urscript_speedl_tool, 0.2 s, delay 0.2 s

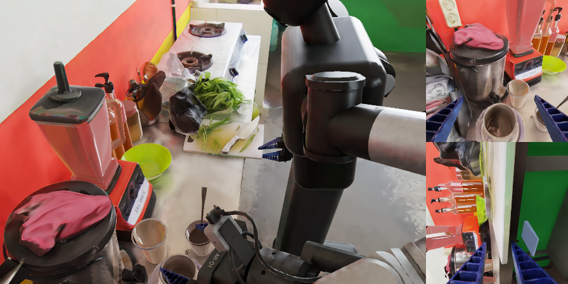R 173 812 904, -99 16 3, 16 99 -1, 36. L -58 520 322, -81 28 52, 54 1 84, 103. Camera 823, -1 64 76, 100 1 0

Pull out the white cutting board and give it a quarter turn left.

speedl(in_tool([-0.002, 0.000, 0.004, 0.02, -0.01, 0.02]), a=5) # right
rq_move(255) # right
speedl(in_tool([0.000, 0.000, 0.000, 0.00, 0.00, 0.00]), a=5) # left
rq_move(0) # left
